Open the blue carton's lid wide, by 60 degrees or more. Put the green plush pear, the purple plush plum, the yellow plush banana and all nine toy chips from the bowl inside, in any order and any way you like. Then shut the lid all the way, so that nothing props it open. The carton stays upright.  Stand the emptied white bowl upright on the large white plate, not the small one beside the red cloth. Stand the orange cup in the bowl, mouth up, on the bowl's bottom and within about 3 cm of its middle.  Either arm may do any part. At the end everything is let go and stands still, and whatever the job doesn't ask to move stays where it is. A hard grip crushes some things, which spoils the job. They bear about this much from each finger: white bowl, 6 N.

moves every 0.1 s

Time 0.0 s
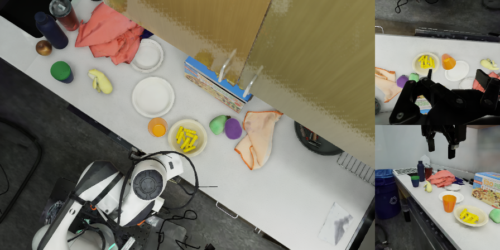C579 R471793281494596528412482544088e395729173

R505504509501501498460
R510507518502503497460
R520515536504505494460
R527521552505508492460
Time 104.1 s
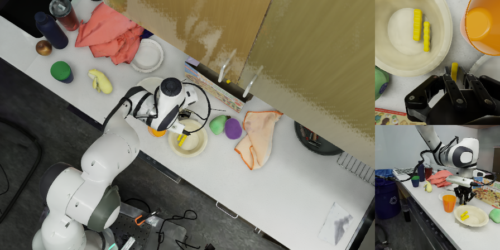C579 R488864335501600498409502541025e430738251

R500508506
R501507507
R501506505501501501475
R501504504500501501475
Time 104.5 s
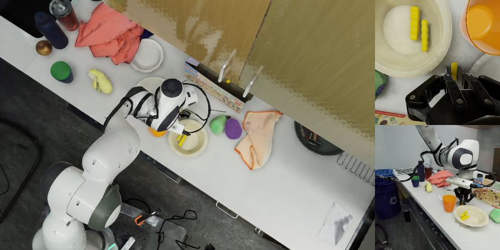C579 R488866335500600500409500542016e430738251

R501502503500500501479
R502500504500500500489
R501500503500500500490
R501500502500500500490
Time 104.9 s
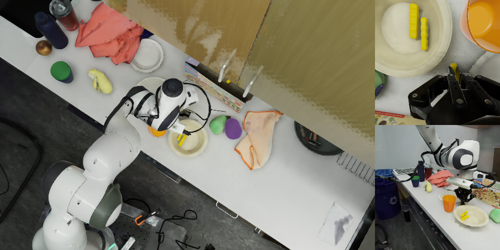C579 R488866336500600500409500542010e431739252

R500500501500500500490
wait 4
R498490497
R497481495
R497465495
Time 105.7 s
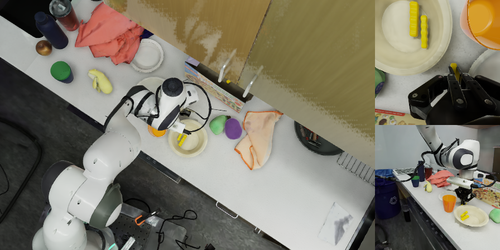C579 R489865337500600501409500542010e430738251

R497451494
R497442494
R498439494
R499450493
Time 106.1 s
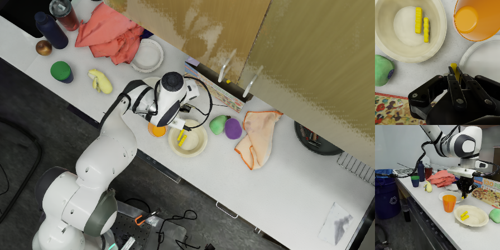C579 R488851338499600502409499541010e428735247

R500463492
R500479491
R500489490497501499490
R501494490497501499490
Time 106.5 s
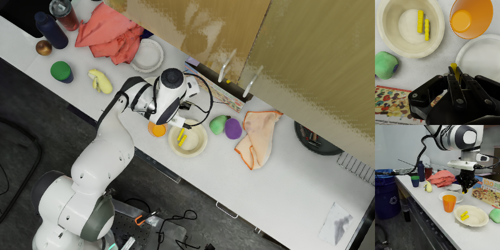C579 R488845339499600502409498541010e427733245

R501495490497501499490
R501495491497501499490
R501495491497501499490
R501494492
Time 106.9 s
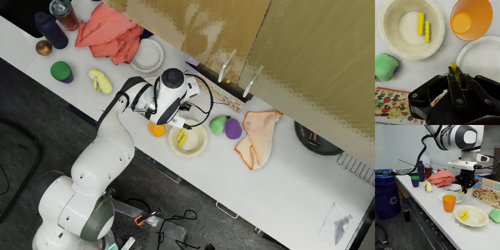C579 R488845337499600501409498542010e427733245

R501495494
R500496496
R499498498
R498500499
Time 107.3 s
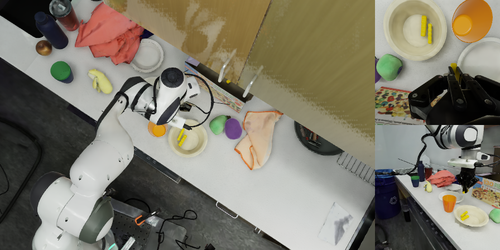C579 R489843336500600500409500542010e427733244

R498501500
R499502499
hold
R500502499
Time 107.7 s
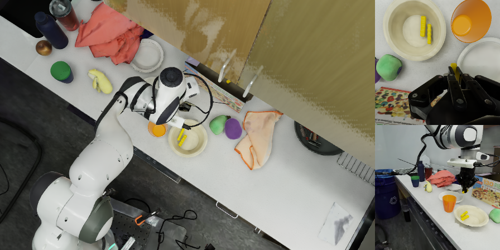C579 R488843336500600499409500542010e426733244

hold
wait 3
R504489500503501498490
R508479498506502496490
R517458497512505492490
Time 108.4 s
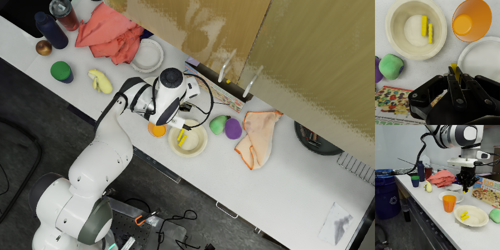C579 R490841336502600502410501543010e426731242

R524442495517508489490
R529435494521510487490
R531434493523511486490
R534445496523511485490
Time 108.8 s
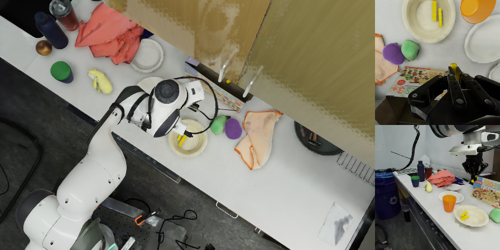C579 R500822337517596521415503553010e421726232

R537456499523511485490
R542472506523511485490
R547485512523511485490
R554500523522511485490
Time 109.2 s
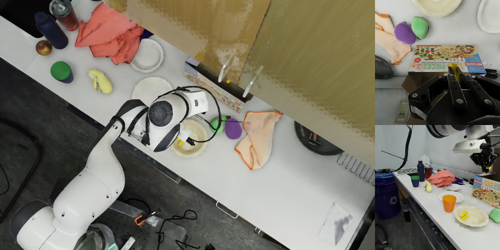C579 R512811338535585540422502563010e420725227

R560511533521511486490
R564517550517508488490
R567519564513506490490
R568517577510503492490
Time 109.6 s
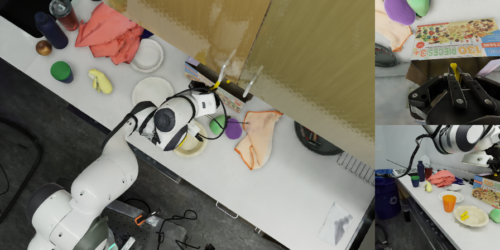C579 R527814349548572550427501569010e427730237

R569514585508502494490
R561528577504502498490
R553541566501501501490
R540557548494501508490
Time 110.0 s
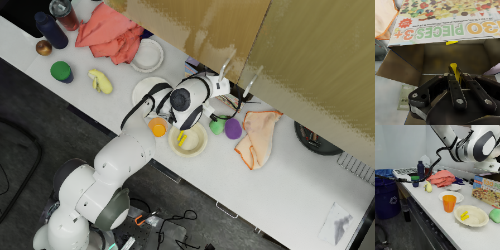C579 R540822367550570550428502569010e437743253

R530564534489501514490
R523563523486501516490
R518558518485501517490
R515554515488500515490
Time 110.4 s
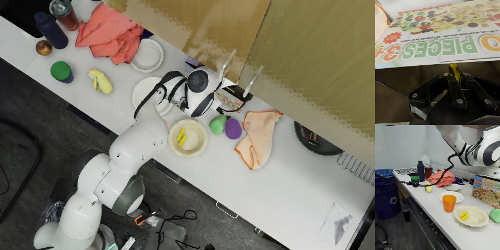C579 R544840371539584536429503570010e445756262

R512551515491500513490
R511543514495499510490
R509535512497499508490
R508523510499499506514
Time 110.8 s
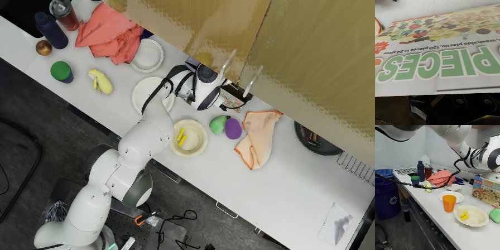C579 R546851372533590529429503571010e449766266

R506514509501499504514
R505508507502499504514
R504506506502499504505
R503506504502499504500
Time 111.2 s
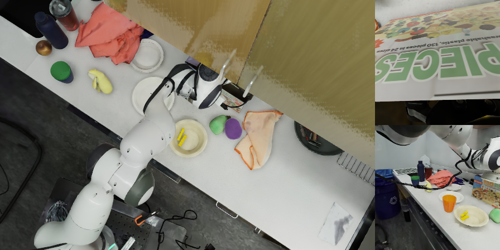C579 R547851373532590528429503571025e450769267

R503507504502499504500
R503507503501498502500
R503506502
R501503502
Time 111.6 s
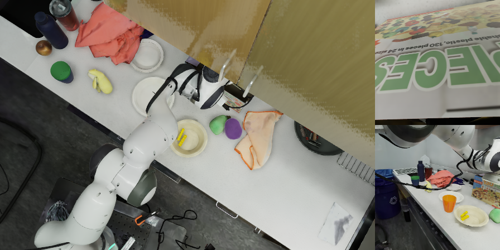C579 R548853374530591530429500570025e452771267

R499500502
R498498501
R499498500
R499499499
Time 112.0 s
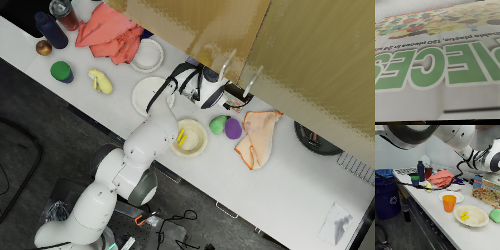C579 R547853374529591530428500570025e452772267

hold
R499500498
R499500498
R499500498
R499500498
R499500498
R499500498
R499500498
R499500498
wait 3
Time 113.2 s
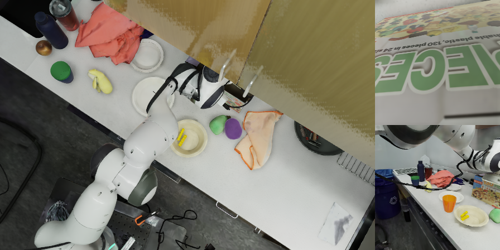C579 R547854374529591530428500570025e452771267

R500498499
R500498499
R500486499502500498500
R500475499505500496500
R499457499510500491500
R498445497514500487500
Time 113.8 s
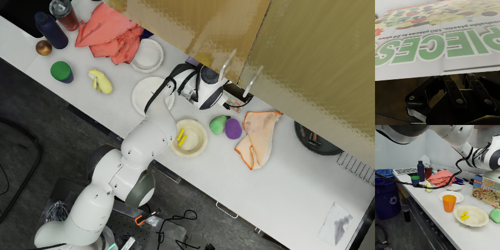C579 R549846375535587536428500570025e450766265

R492438491518500483500
R487436484520500481500
R472442464515500486500
R458448447509500492500
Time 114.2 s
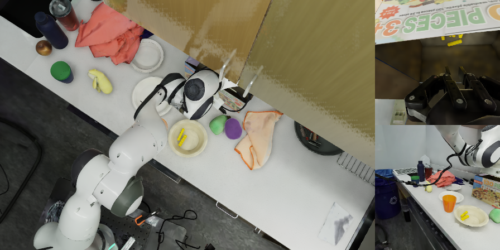C579 R547827372549571550429500570025e442751258

R445465430502500499500
R436478419497499503500
R432495415490496508500
R431507415485494511500
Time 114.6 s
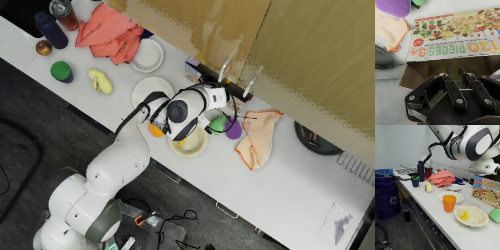C579 R532822351546575547429500570025e431734244

R437516424480491514538
R446519434477489516538
R456520446476487516534
R465521455476487516525
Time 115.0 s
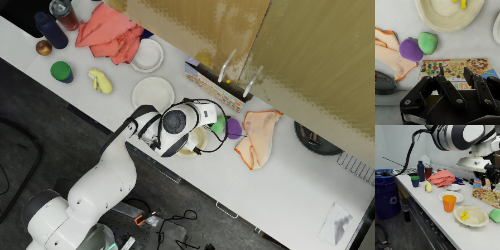C579 R515830329526592530422502563050e424726231

R471521462477487516516
R475522467477487516508
R482517475480489513500
R488513482483490511500
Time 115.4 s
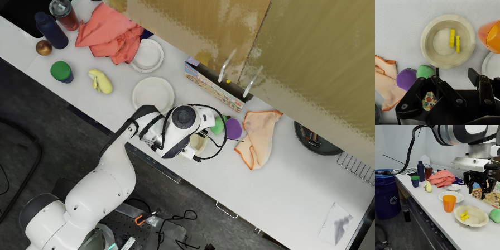C579 R503838314506599510415499553062e423726229

R497509492487492507500
R504507498490494504500
R511503505494496501500
R515500508496497499500
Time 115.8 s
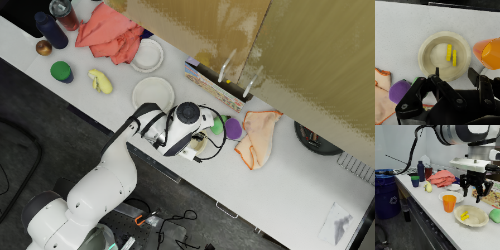C579 R498840310498600502413497549062e424726230

R516498510498498498500
R516497510498499497500
R516496511498499497500
R516496511498499497500
